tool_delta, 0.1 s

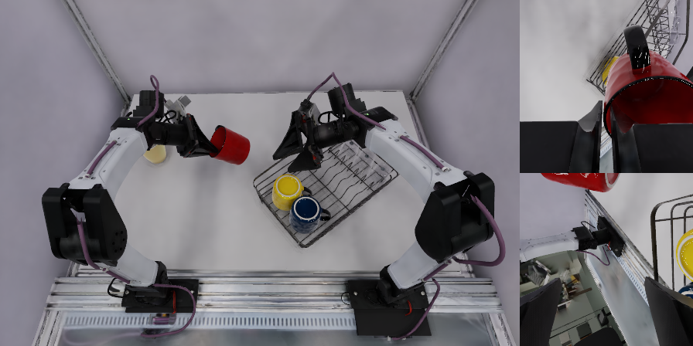R 47 612 393, -90 44 -1, 44 89 13, 86. L -150 662 467, 69 62 37, 67 -74 0, 6. Camera 858, -2 86 50, 100 3 0

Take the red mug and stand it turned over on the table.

R493521505482493491500 L511475487515496503494
